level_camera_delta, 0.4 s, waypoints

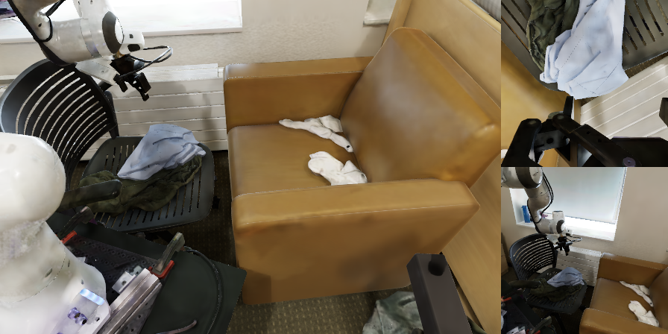R -377 655 889, 7 99 11, -86 0 51, 88. Camera 642, 0 75 66, 100 1 0

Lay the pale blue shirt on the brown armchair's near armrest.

R500500509501502500500
